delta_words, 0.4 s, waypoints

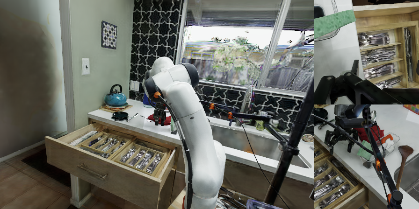R 64 430 956, 4 91 -42, -49 -35 -80, 87. Camera 747, 3 28 96, 99 -11 0

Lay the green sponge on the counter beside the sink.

R up 45 away 34 tipaway 1 ccw 11 tipright 7
